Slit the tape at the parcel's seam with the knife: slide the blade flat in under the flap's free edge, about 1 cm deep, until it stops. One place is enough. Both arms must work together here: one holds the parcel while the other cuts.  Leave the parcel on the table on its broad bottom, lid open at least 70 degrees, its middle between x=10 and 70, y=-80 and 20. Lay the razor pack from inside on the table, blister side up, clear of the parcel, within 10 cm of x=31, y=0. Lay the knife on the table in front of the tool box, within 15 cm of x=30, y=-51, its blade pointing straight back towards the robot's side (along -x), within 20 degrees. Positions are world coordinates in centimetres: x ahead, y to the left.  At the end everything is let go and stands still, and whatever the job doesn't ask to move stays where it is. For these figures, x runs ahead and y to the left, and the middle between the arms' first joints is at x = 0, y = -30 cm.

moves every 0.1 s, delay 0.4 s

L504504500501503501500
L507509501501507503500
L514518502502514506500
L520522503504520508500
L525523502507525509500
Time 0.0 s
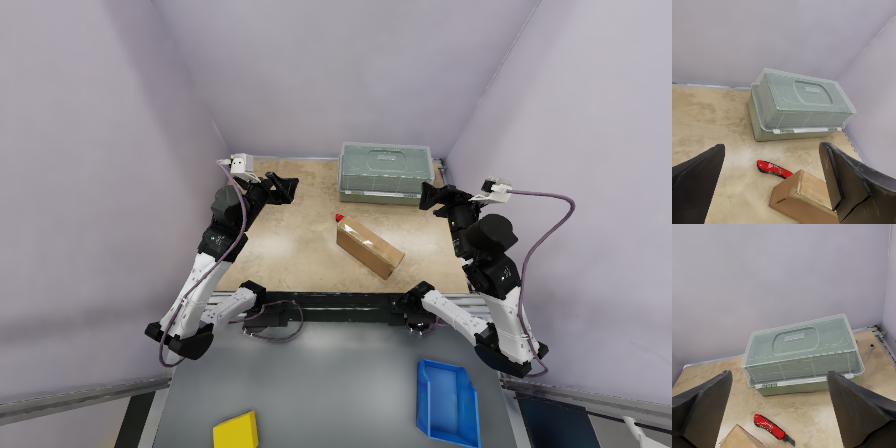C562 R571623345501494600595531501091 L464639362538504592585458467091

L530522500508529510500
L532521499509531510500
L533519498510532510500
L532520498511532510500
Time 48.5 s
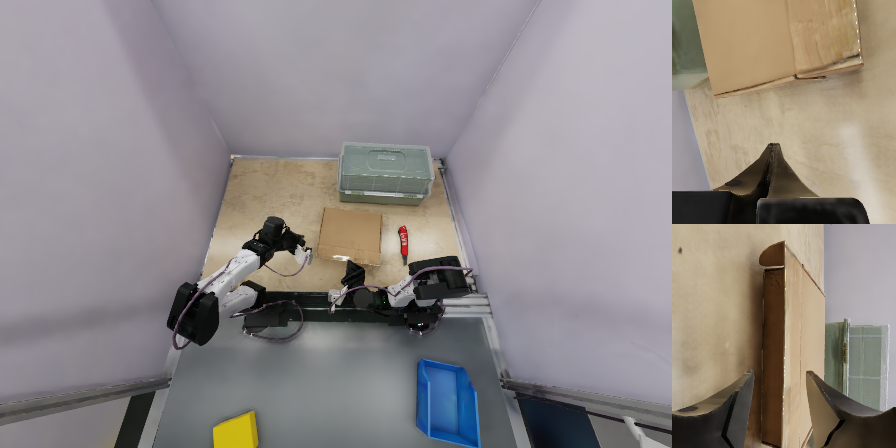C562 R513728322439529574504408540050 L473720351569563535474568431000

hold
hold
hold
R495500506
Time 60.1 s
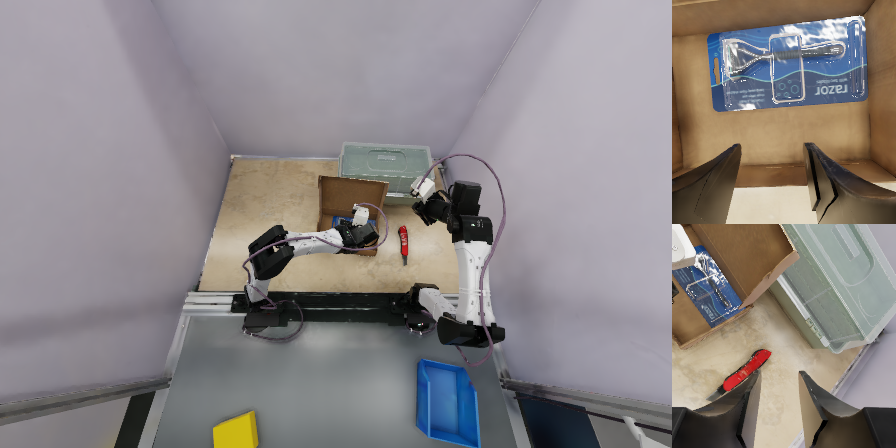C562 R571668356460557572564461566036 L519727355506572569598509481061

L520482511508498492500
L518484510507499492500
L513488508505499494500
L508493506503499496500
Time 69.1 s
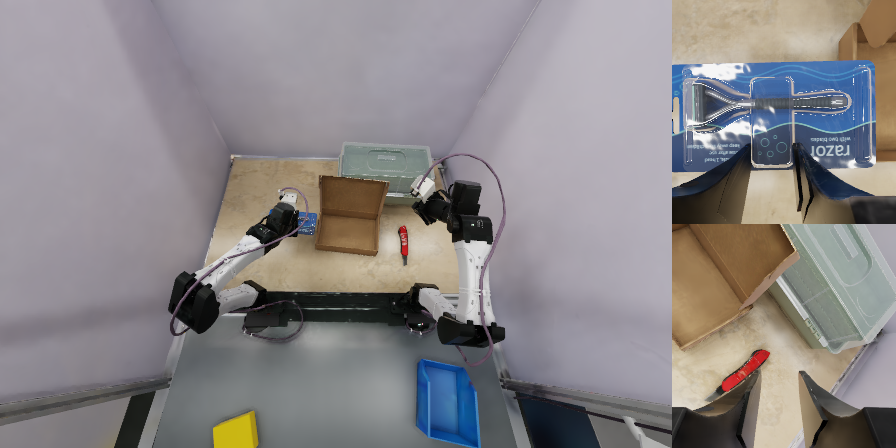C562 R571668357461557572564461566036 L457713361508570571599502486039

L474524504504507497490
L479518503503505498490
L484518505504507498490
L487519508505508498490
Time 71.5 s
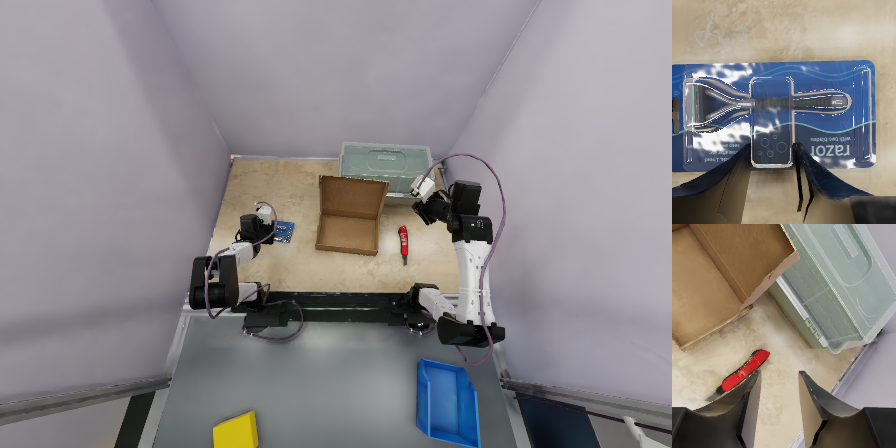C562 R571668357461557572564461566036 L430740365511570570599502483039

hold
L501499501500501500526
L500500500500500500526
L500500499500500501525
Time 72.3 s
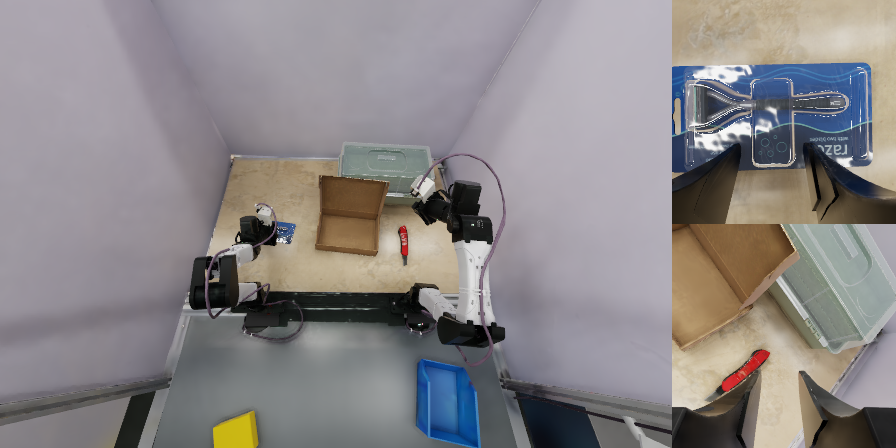C562 R571668357461557572564461566036 L431740365514568572598500481062

L499496493
L498490488
L496478480
L495471474
L495467470495500499500
L497465469493500499500
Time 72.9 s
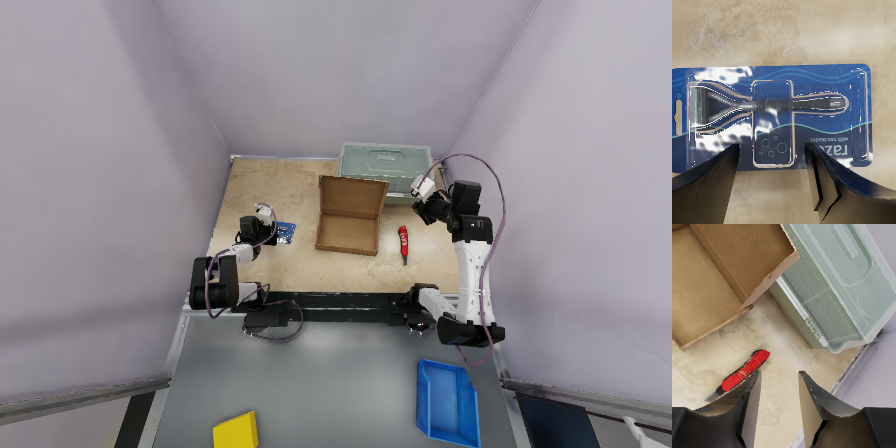C562 R571668357461557572564461566036 L431739365514568572598501481064

L499469474492501498500
L501475478492501498500
L502489483492501498500
L502499487492501498500
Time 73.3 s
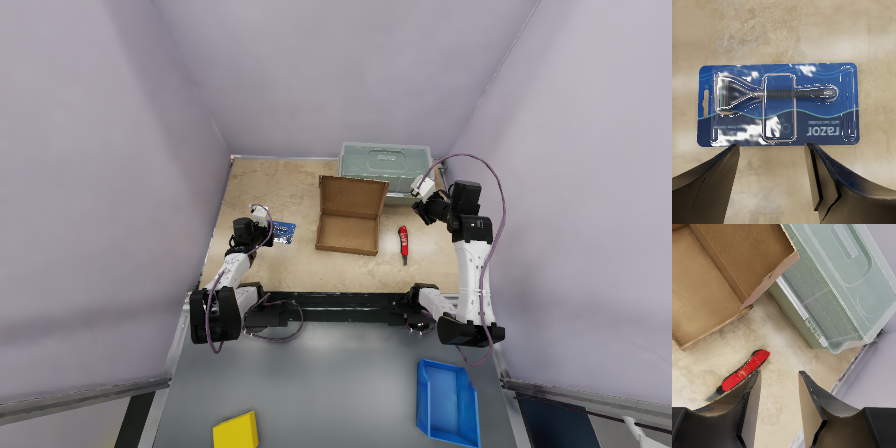C562 R571668357461557572564461566036 L429728360511564576598503482064

L502500492494501498500
L501497497497501499500
L501495500
L501493501
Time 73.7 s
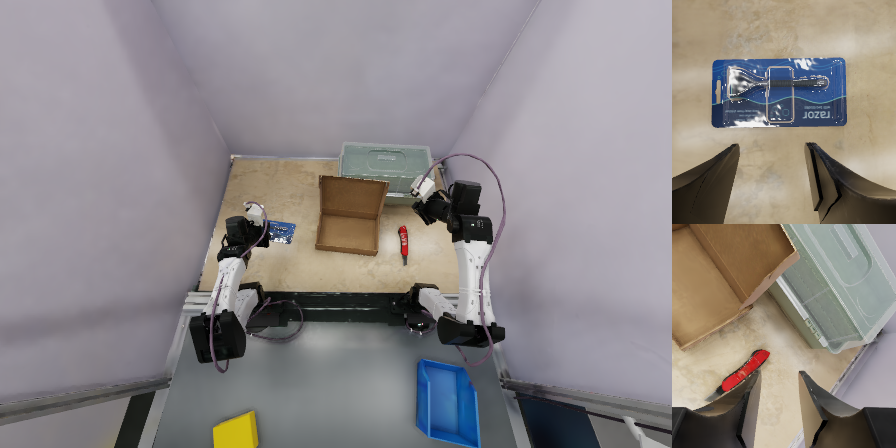C562 R571668357461557572564461566036 L428720355512566574598503482064

L501494502
L500496501
hold
hold
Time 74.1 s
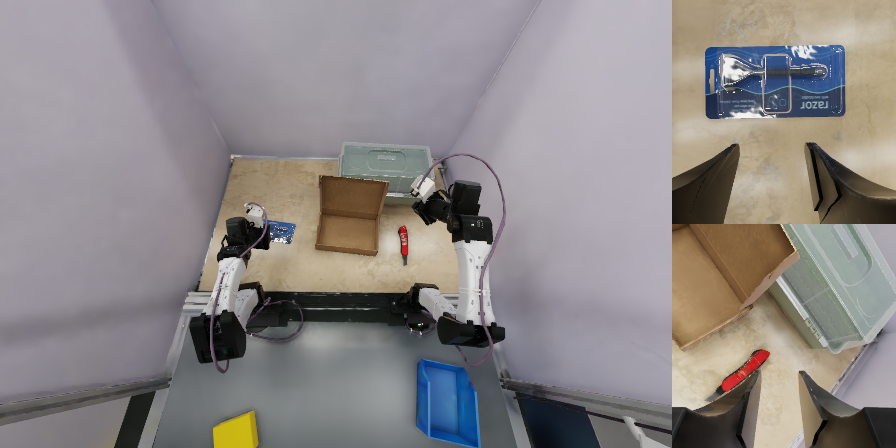C562 R571668357461557572564461566036 L428721353512569572598501482064

hold
hold
hold
hold
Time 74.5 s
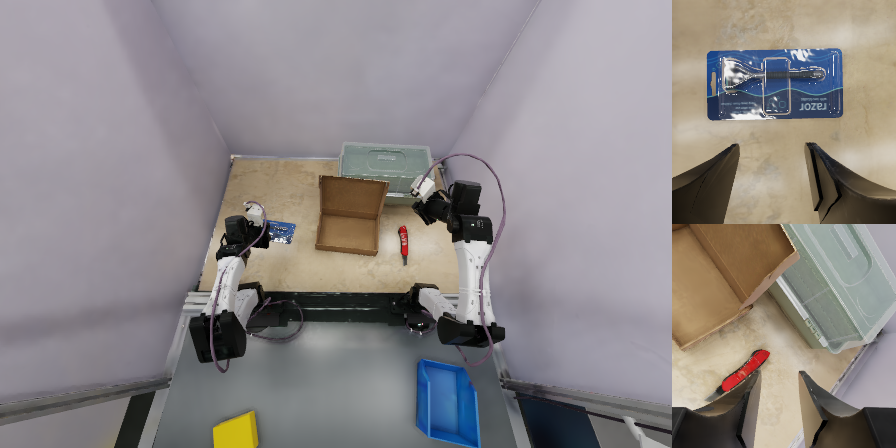C562 R571668357461557572564461566036 L428720354513569572598501481064

hold
hold
hold
hold
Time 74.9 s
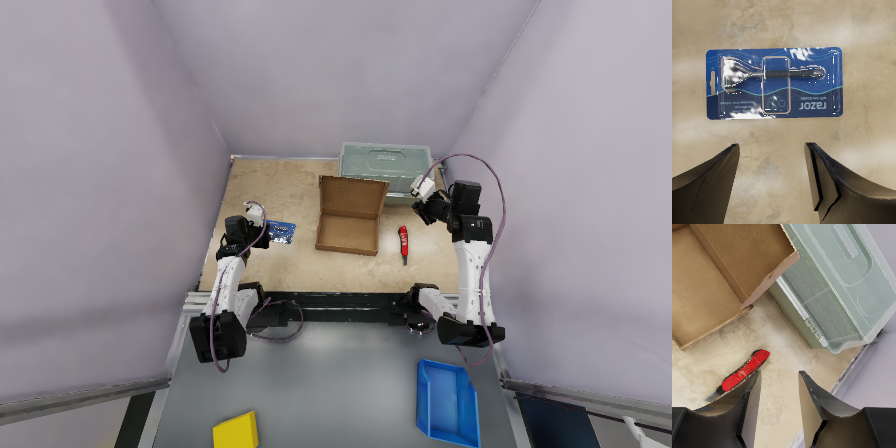C562 R571668357461557572564461566036 L428720354513569571598501481064

hold
hold
hold
hold
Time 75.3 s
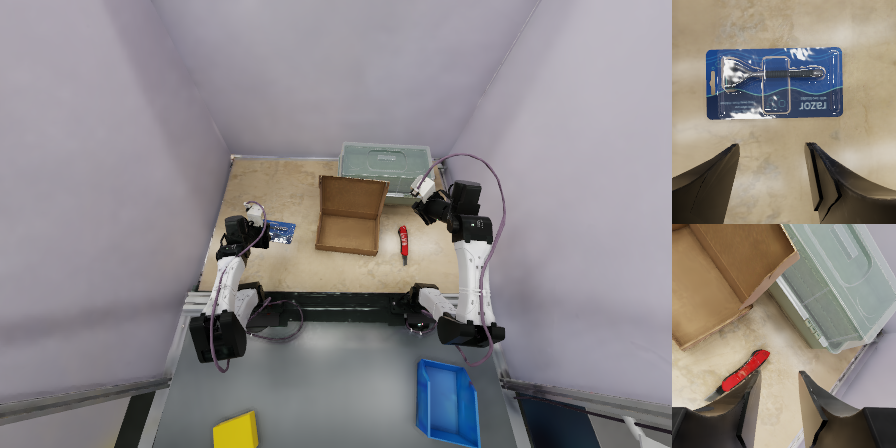C562 R571668357461557572564461566036 L428720354513569571598501481064

hold
hold
hold
hold
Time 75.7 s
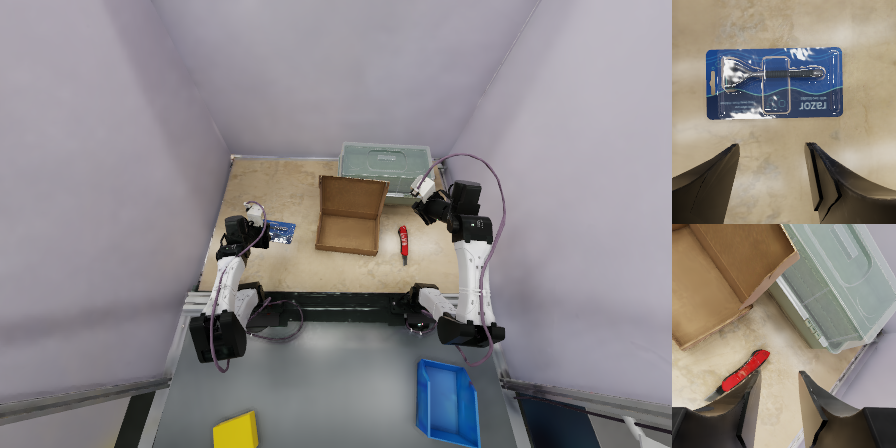C562 R571668357461557572564461566036 L428720354513569571598501481064

done
